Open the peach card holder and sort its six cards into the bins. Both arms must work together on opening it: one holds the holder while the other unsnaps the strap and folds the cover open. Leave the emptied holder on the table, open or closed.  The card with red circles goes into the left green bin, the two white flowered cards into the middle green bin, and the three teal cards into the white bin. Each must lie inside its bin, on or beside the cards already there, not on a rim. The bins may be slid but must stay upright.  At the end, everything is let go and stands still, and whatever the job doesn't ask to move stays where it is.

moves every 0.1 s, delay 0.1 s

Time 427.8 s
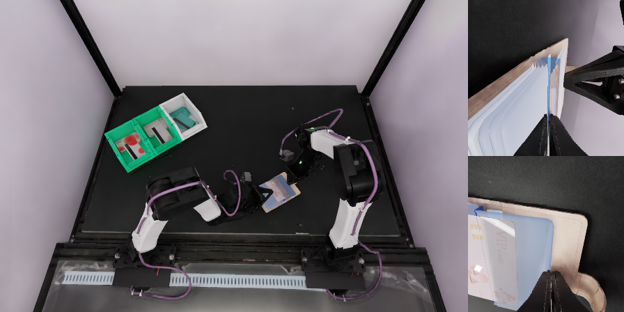C559 R546735360470593480578536551000 L529733349581537545532407519001

R504510500499499496500 L485489489504501493500
R504510499499499496500 L487489490503501495500
R504510499498499496500 L489490490503501495500
R504510500498499496500 L490490491502501496500
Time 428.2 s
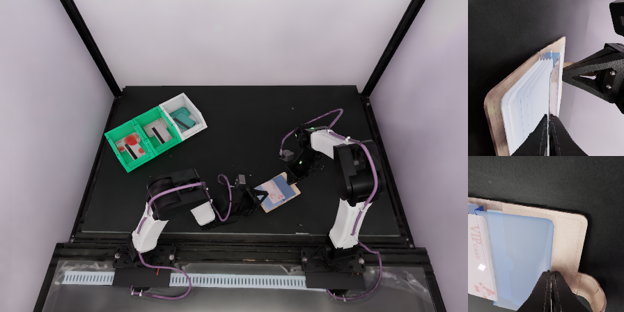C559 R546735360470593480578536551000 L525732347582533546528406517001

R504510499498499496500 L490490491502501496500
R504510500499499496500 L491490491502501497500
R504510500499499496500 L491489491502501497500
R504510499498499496500 L493490492
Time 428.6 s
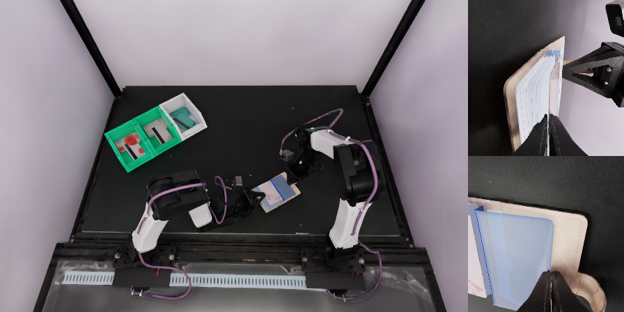C559 R546735360470593480578536551000 L523732346583531546527405516001

R504510500498499496500 L494490493
R504510500498499496500 L496490494
R504510500499499496500 L497490494
R504510500499499496500 L498490494
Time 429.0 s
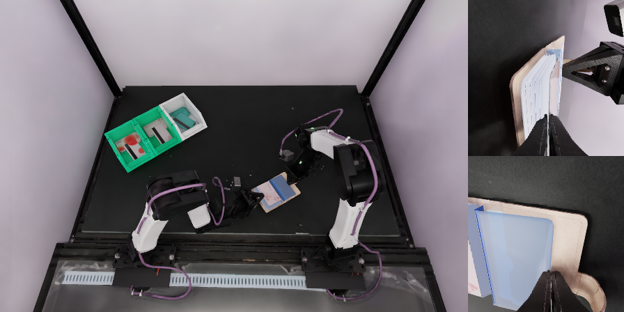C559 R546735360470593480578536551000 L522732346583531546526405516001

R504510500499499496500 L498490494
R504510499498499496500 L499491495
R504510500498499496500 L501491498
R504510500499499496500 L503491501501500497500
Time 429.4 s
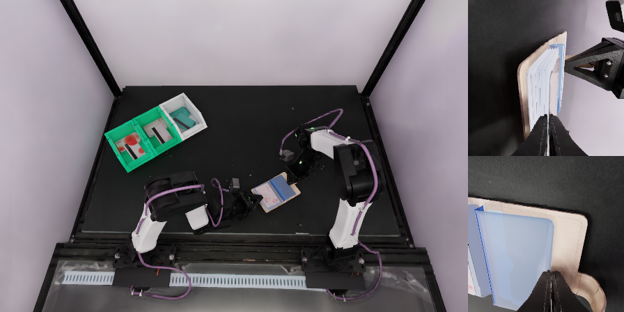C559 R546735360470593480578536551000 L520732344583532545528405516001

R504510500499499496500 L503490502501499497500
R504510499498499496500 L503490502501499497500
R504510500499499496500 L503490502501499497500
R504510500499499496500 L503491503501499496500
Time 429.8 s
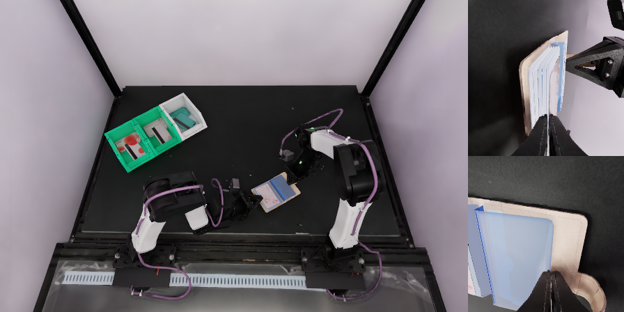C559 R546735360470593480578536551000 L520732343583533545528405516001

R504510499498499496500 L503492504501499497500
R504510499498499496500 L502494503501499497500
R504510500499499496500 L502494503501499497500
R504510500499499496500 L502494503501500497500
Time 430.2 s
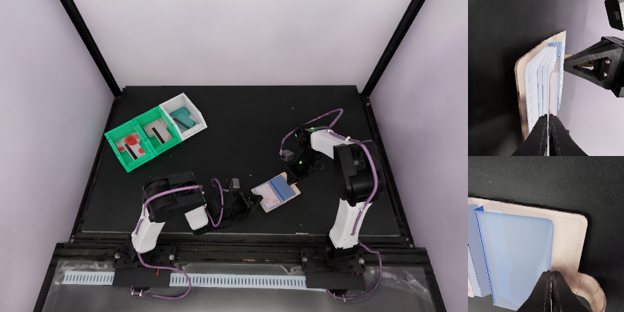C559 R546735360470593480578536551000 L520731343583532546528405516001

R504510499498499496500 L503494502501500497500
R504510500499499496500 L502495502
R504510500499499496500 L502497502
R504510500499499496500 L501499501
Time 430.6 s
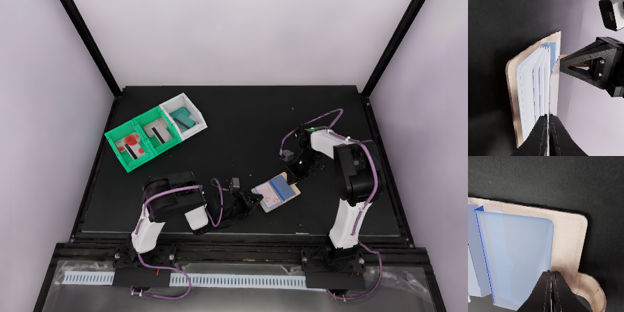C559 R546735360470593480578536551000 L521730344584530546526405515001

R504510499498499496500
R504510499498499496500
R504510499498499496500
R504510500499499496500
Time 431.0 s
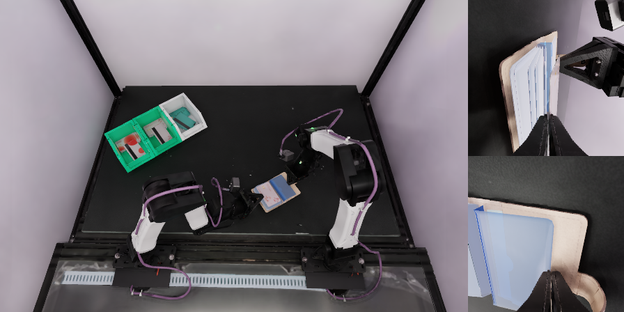C559 R546735360470593480578536551000 L521729344584529546525404515001

R504510500499499496500 L501502500
R504510500499499496500 L501502500
R504510500499499496500 L500503499
R504510500499499496500 L500503499
R504510500499499496500 L499503499
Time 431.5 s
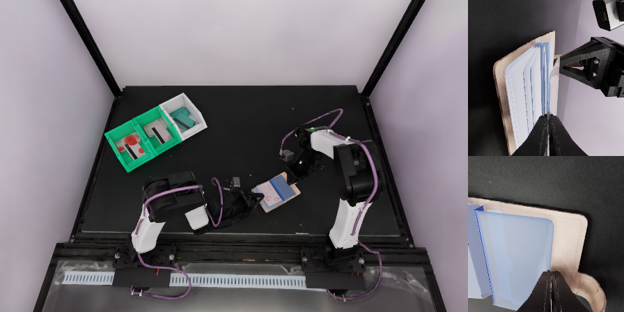C559 R546735360470593480578536551000 L521729344584529546525404515001

R504510499498499496500 L499503500
R504510500499499496500 L493491501
R504510500499499496500 L487478501
R502500502499499496500 L475469508496498507500
R500490504499499496500 L464463517493496511500
R499483505499499496500 L459471521490495515500
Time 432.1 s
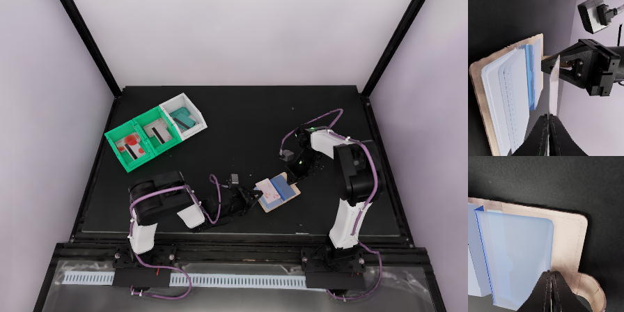C559 R546735360470593480578536551000 L518717347583527548522404515001

R498477507499499497500 L457490518487496520500
R497470507 L461504513485499523500
R497472506 L469512506487501521500
R497478503 L468507505488501519500
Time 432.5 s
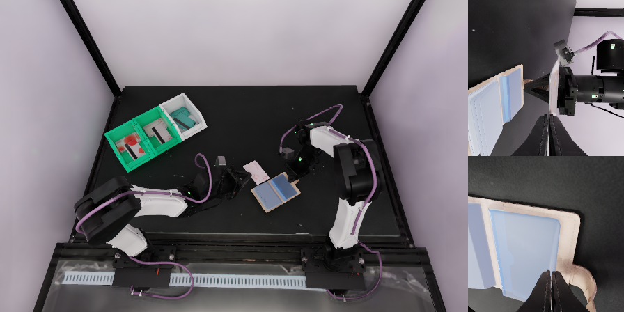C559 R547732361473594479579534551000 L508707356576539552531408524001

R497483502 L467502505489501517500
R497484503 L463493510489500517500
R496485505 L470491508492501513500
R498486506501501503500 L468493508492501513500
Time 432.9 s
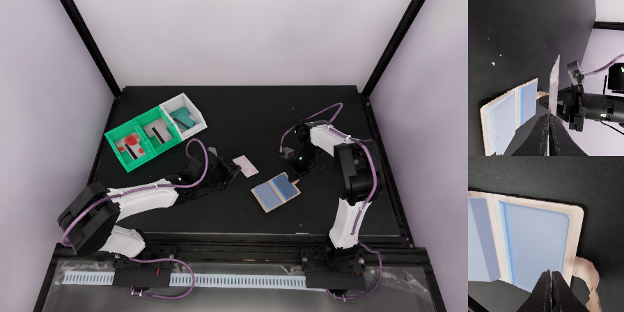C559 R547731360474594476579535550000 L499702362569551551539414532001

R500489505500503505500 L465499507491502514500
R503493503498504508500 L460497511490501514500
R503496500497504508500 L467495508492502511500
R503498500496504510500 L468496506492503511500
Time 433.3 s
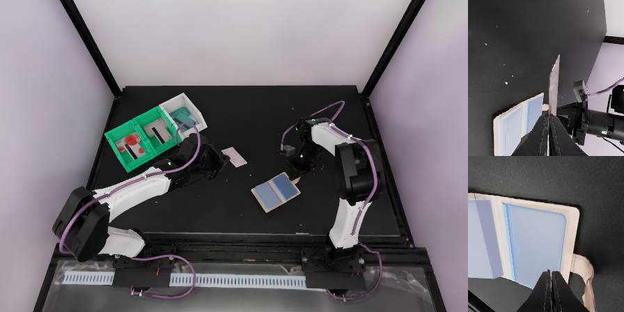C559 R549729362471593477580537548000 L489699369562560550546420539001

R501500499495504511500 L466501506491505512500
R501502498494505513500 L460501511490505513500
R500502498494504511500 L467504509491505511500
R497500498496503509500 L469512506489506511500
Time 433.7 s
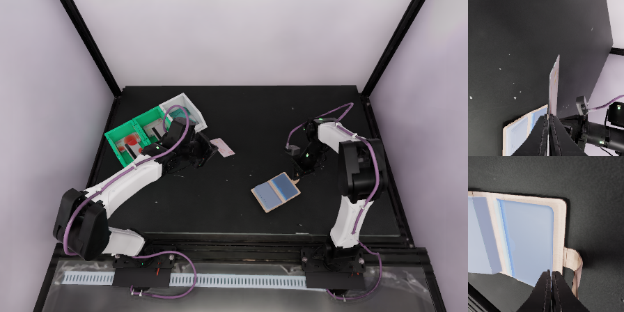C559 R551730362464590475579543543000 L479694377556567549551425542001

R494498498497501507500 L468517504488507510500
R493498498498500506500 L463516510488506510500
R494498498498500505500 L468512508491506508500
R495498499499500505500 L470511506491507508500
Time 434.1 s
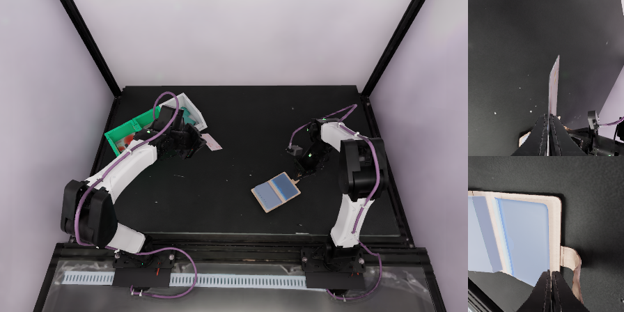C559 R551730361461589475578546542000 L468697384550574544557433547001

R496499499499500504500 L471511505491507507500
R497499500 L465510511490506508500
L470510507491506506500
L471510506490506506500
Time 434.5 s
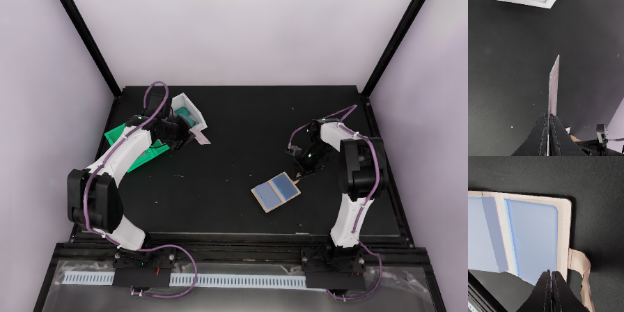C559 R549729361458587473576549542000 L459697391546579540562439549001

L470511505490507506500
L466509510490506506500
L471510505491505505500
L471510503490505505500
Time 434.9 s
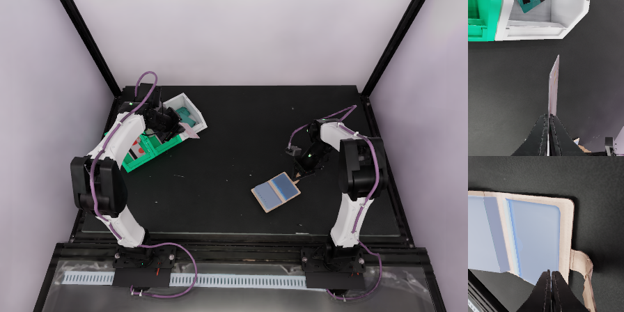C559 R549729361458587473576550542000 L449698398541583537566445550001

L471510503489506506500
L465508510489505506500
L469510506489504505500
L468512502488504506500
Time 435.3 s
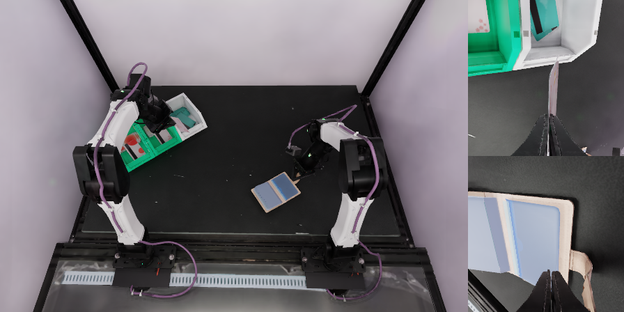C559 R549729361458587473576550542000 L439698406538586533570450551001

L468512501488504507500
L464510506488504507500
L468510502489503507500
L471512497488503506500
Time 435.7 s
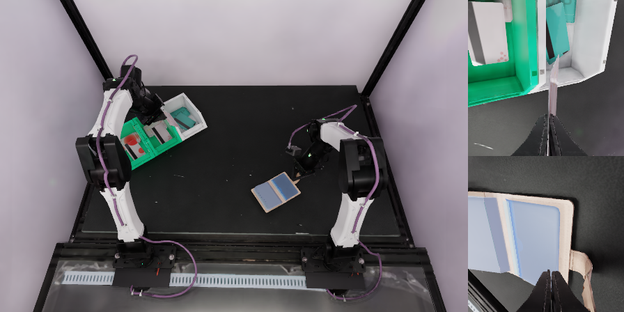C559 R549729361458587473576550542000 L430699414534589530573455552001

L477511492488504505500
L479509494489504504500
L480509493489503504500
L483510490489502503500
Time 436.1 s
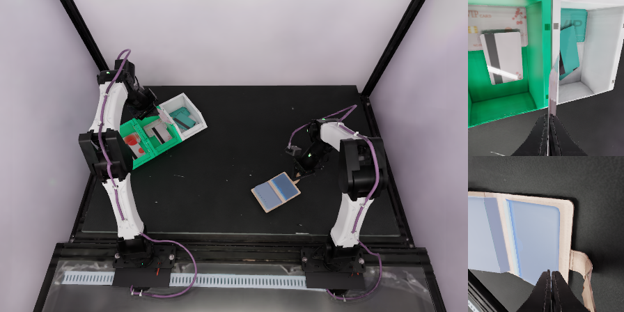C559 R549729361458587473576550542000 L424700418530592527575460552001

L486510488489502503500
L489509487490502502500
L489509488490502502500
L489509488490501502500
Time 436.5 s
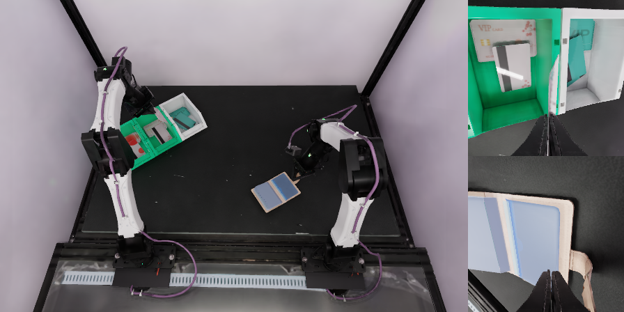C559 R549729361458587473576550542000 L421700419528593524577463552001

L489509488491501502500
L491509486491501501500
L493508485491501501500
L495507486492501500500
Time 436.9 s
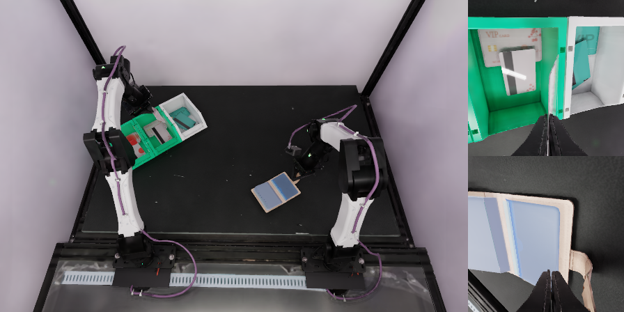C559 R549729361458587473576550542000 L419700420527594523577465553001

L496508486492501500500
L497509485492501500500
L497508485492501500500
L497508486493501500500
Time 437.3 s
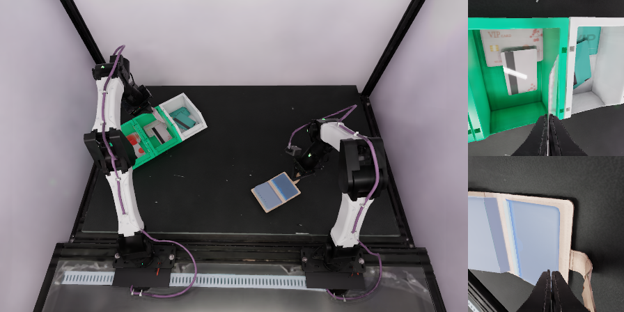C559 R549729361458587473576550542000 L419700420527594522577466553001

L497507488494501500500
L498505491495501500500
L500504494497501500500
L501503496
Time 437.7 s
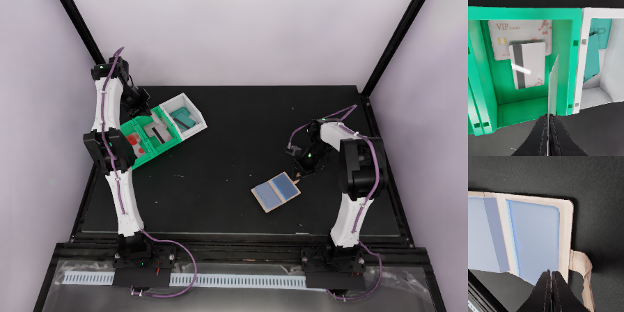C559 R549729361458587473576549542000 L418702417527595517578468554001

hold
hold
L501498501
L501496502
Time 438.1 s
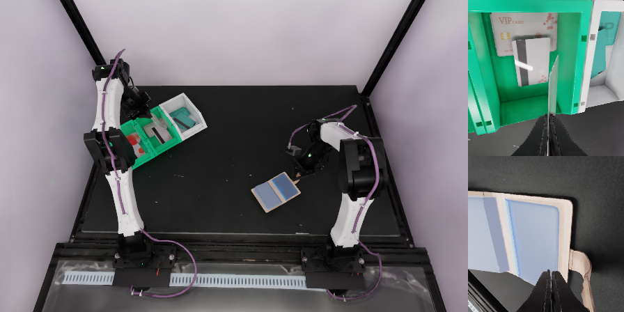C559 R549729361458587473576549542000 L418703416527595515578469555001

L500496502
L500496502
L500496502
L500494502
L500494502
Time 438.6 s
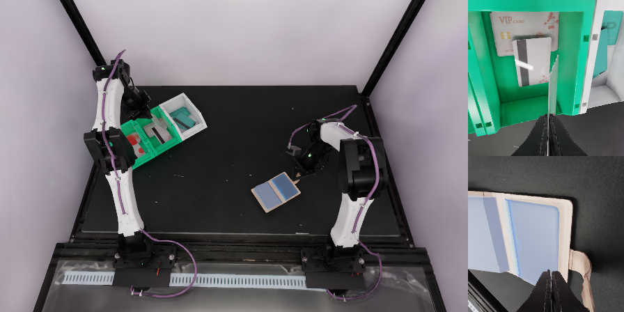C559 R549729361458587473576549542000 L418704416527595515578469555001

L501494501
L501494501
L500494500
L501495500
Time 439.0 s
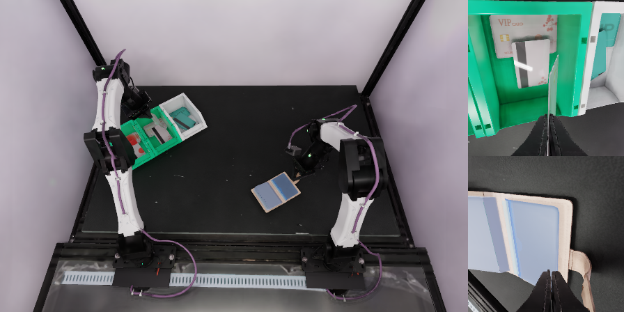C559 R549729361458587473576549542000 L418704416527595516578469554001

L501495500
L501497500
hold
hold
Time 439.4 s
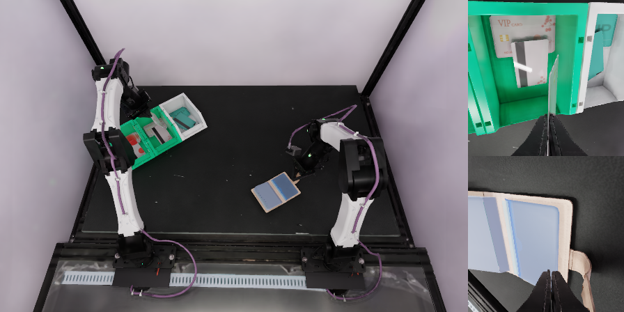C559 R549729361458587473576549542000 L418702416527595517578469554001

hold
R498505498497501504500 L500512500
R496510496495501509500 L499525500
R495513495494501511500 L499534500
R494514494494500512500 L499534504
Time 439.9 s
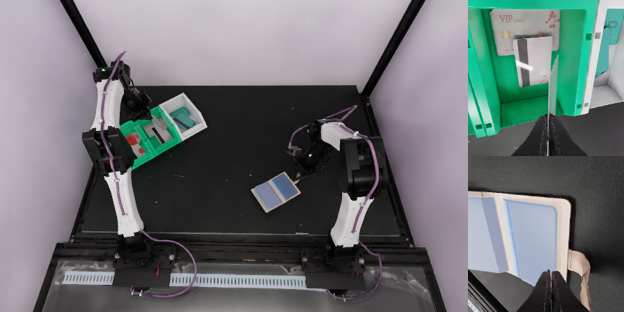C559 R550731361456585472576552539000 L418708414527595514578470555001

R492511495495499511500 L498527509503501500500
R492509496497499509500 L498521509504501501500
R493508496498499507500 L498516508503501501500
R494507497499500506500 L498517504
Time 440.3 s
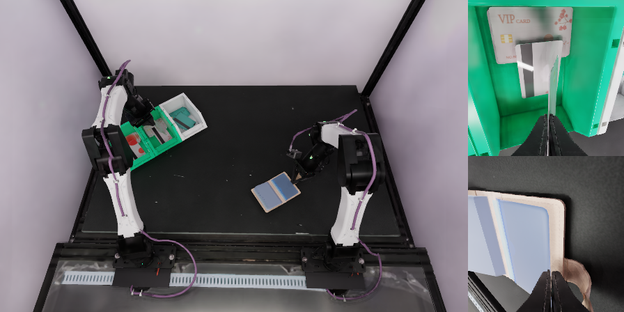C559 R549734360452582468573557538000 L418715415527595515578469554001

R495506498500500505500 L498513503
R495508497499500505500 L499513501
R495509496499500505500 L499514500
R495510495498500505500 L499515500
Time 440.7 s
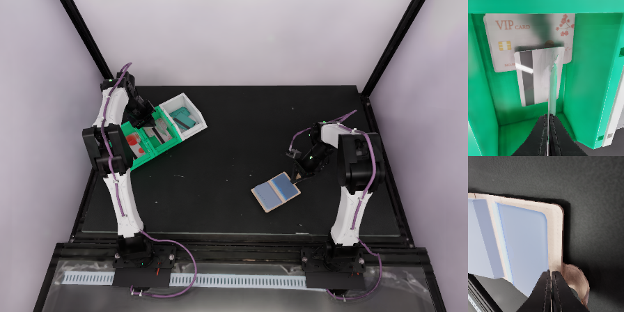C559 R549734361452582469572557538000 L418717416527595516578469554001

R496510495498500505500 L499514500
R496510494498500505500 L498511501
R496508493498500504500 L499509500
R496508493498500504500 L499507499
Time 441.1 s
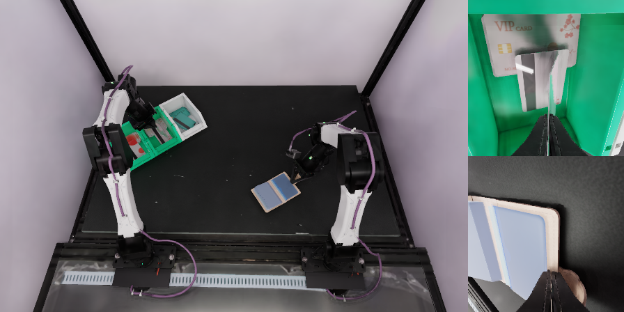C559 R549735361451582470572558538000 L418719416527595516578469554001

R496508493498500504500 L499507499
R496508493498500504500 L499506498
R496508493498500504500 L499506498
R496508493498500503500 L499505498
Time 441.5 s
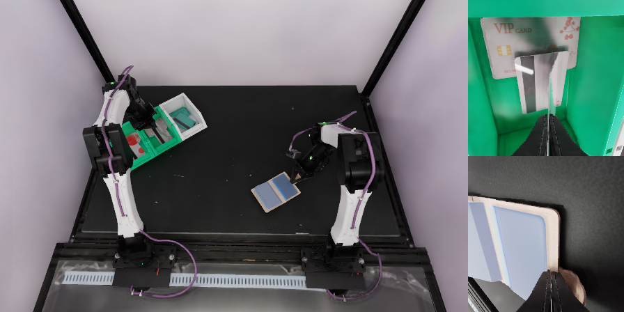C559 R549735361450581470571559538000 L418720416527595516578469554001

R497507494498499502500 L499503499
R498506494 L499502500
R499506494 L499502499
R499506494
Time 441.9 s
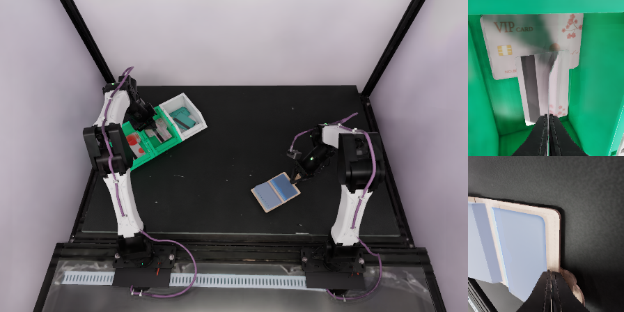C559 R549735361447580471570560538000 L418721416527595516579469553001

R498506494
R499506494
R499506494
R499506494
R498506494
R499506494
R499506494
R499506494 L500501499500500499515
R499506494 L500501499500500499515
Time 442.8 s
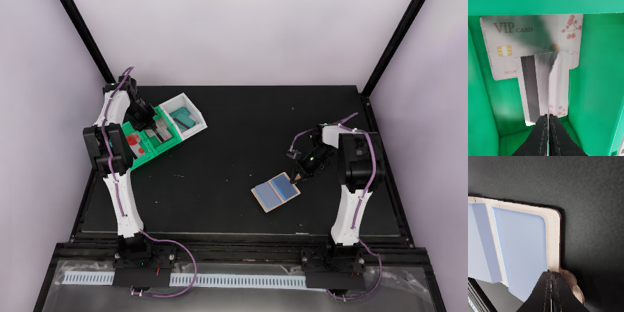C559 R549735361447580471570560538000 L418721416527595516579469553004

R499506494 L499500500500500500511
R499506494 L499497503
R499506494 L500496504
R499506494 L500496504
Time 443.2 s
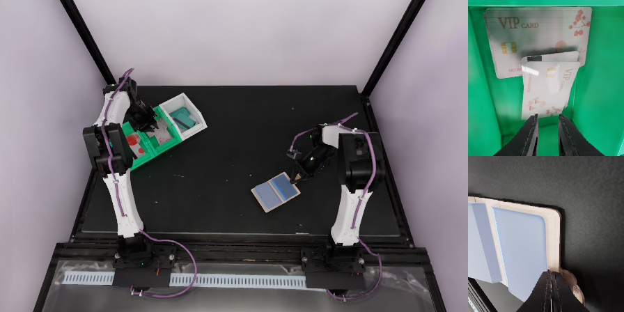C559 R549735361447580471570560538000 L417722415527595515579470554014

R499506494 L500481503503500497500
R499506494 L499467503505500495500
R499506494 L502453499505500493500
R499506494 L507446493505500491500
R499506494 L523453483503500493500
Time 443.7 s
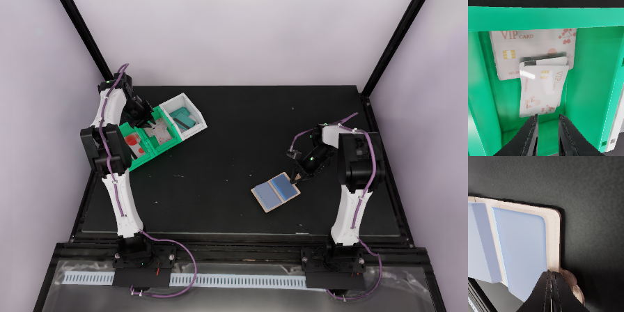C559 R549735361447580471570560538000 L415714417529594520577465553014

R499506494 L536465476501500494500
R499506494 L539479474498500496500
R499506494 L546491475497499496500
R499506494 L548499478496499498500
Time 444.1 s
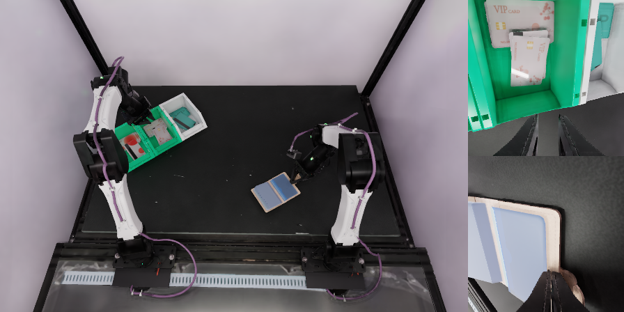C559 R549735361447580471570560538000 L422703410530593522577462552014

R499506494 L548503476496497499500
R499506494 L534500485498497499500
R499506494 L532498486499496501500
R499506494 L532497485500495501500
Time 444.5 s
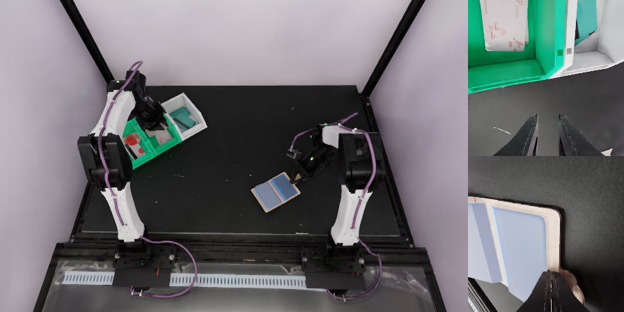C559 R549735361447580471570560538000 L435702404531593519577463552014

R499506494 L539500478498495502500
R499506494 L533500483498497501500
R498506494 L533498485499496502500
R499506494 L531501484499495502500
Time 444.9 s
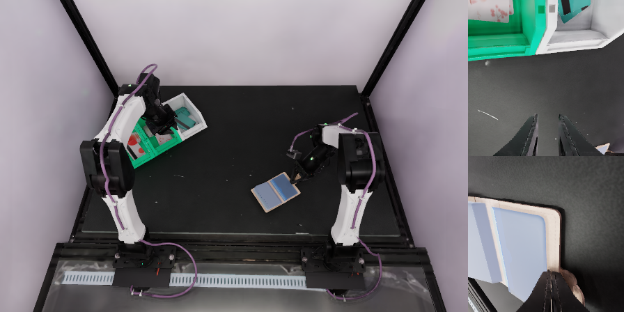C559 R549735361447580471570560538000 L445701398530593519577464553014

R499506494 L537503477497495503500
R499506494 L531502482498496502500
R499506494 L532500483498496501500
R499506494 L530501482498495502500
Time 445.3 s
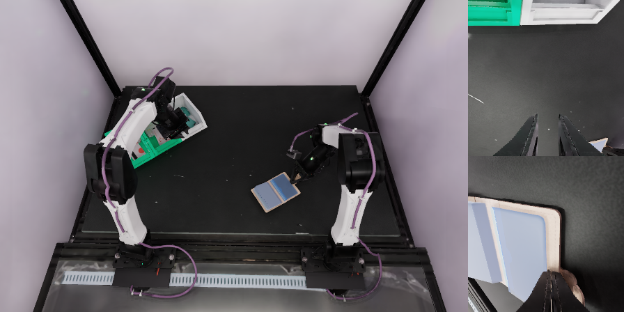C559 R549735361447580471570560538000 L455700392528594518577466554014

R499506494 L535503477497495503500
R499506494 L529503481498496502500
R499506494 L531502480498496502500
R499506494 L530502480498494502500
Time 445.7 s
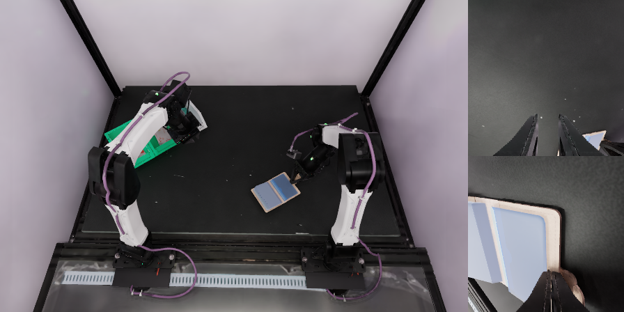C559 R549735361447580471570560538000 L465700386527595517577469555014

R499506494 L535502477497494503500
R499506494 L529503480497495503500
R499506494 L529504479497495503500
R499506494 L527503479497494504500
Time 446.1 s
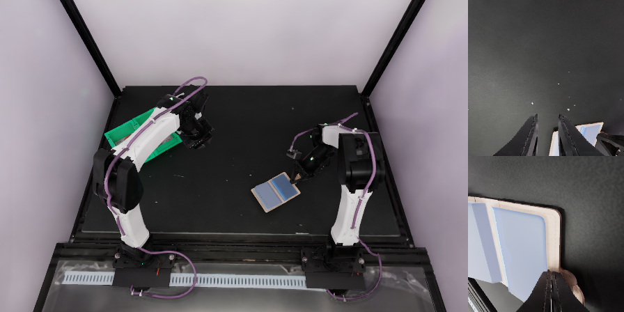C559 R549735361447580471570560538000 L475699380525595516577470557014

R499506494 L533503476497494505500
R499506494 L527503480497495504500
R498506494 L527505480497496504500
R499506494 L527509481497496504500
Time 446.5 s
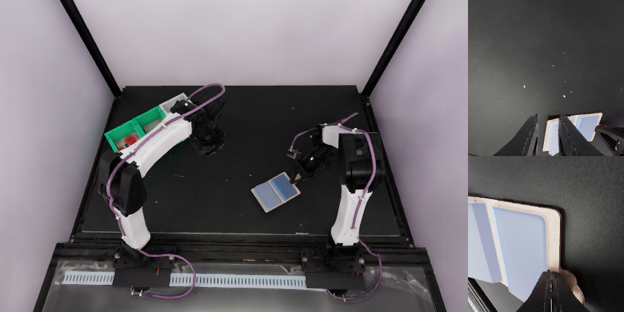C559 R549735361447580471570560538000 L484699374523596516577472558014

R499506494 L527512481496497505500
R499506494 L534517477496499505500
R499506494 L535523477495500506500
R499506494 L530526480495499506500
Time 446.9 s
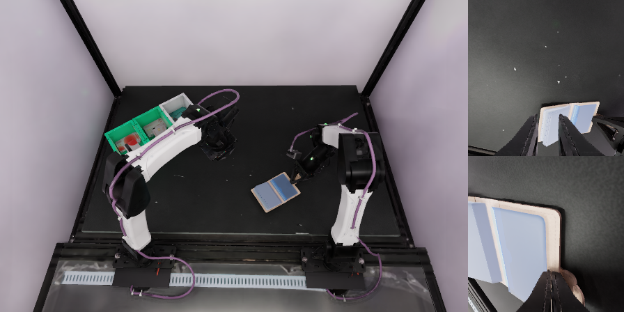C559 R549735361447580471570560538000 L493699368522596515578473557014

R499506494 L531528481496500506500
R499506494 L532528481497500506500
R498506494 L531526484498500505500
R499506494 L534527483498501505500
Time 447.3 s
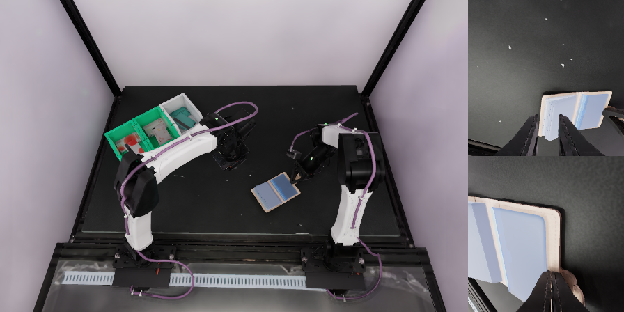C559 R549735361447580471570560538000 L502705361519598511580478555014

R499506494 L535529483499501504500
R499506494 L533527485499500504500
R498506494 L534528483499501504500
R499506494 L534527484499501505500
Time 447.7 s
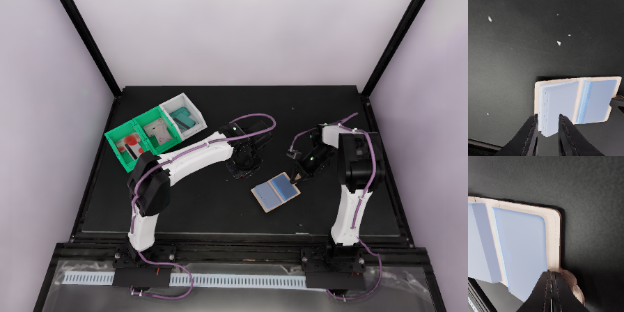C559 R549735361447580471570560538000 L511710355517598509583481552014

R499506494 L532527484499501505500
R499506494 L522523488499500504500
R499506494 L516522489499499505500
R499506494 L513519491499499504500
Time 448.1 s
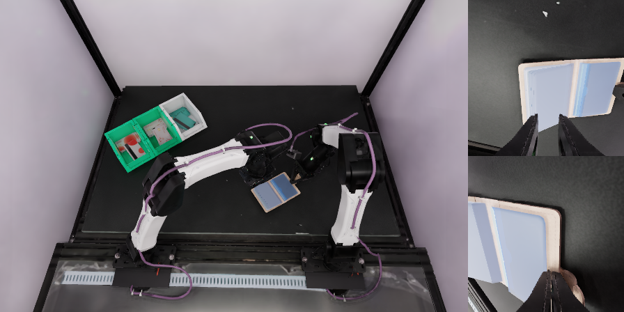C559 R549735361447580471570560538000 L519714351517598508585482550014

R499506494 L515519491499500504500
R499506494 L514521489499500505500
R499506494 L512520489499500505500
R499506494 L510519491499500505500
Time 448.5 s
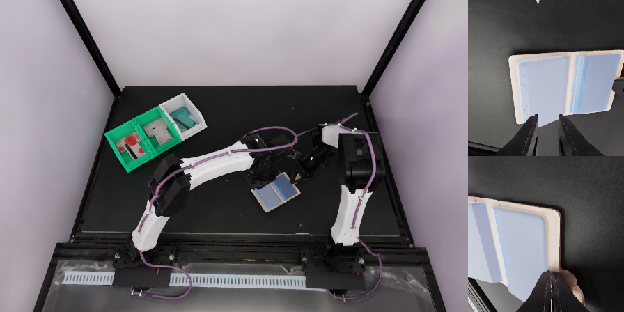C559 R549735361447580471570560538000 L523716350517598508585482549014

R499506494 L508518492499500505500
R499506494 L508518492499499505500
R499506494 L507519491499499505500
R499506494 L505518491499499506500
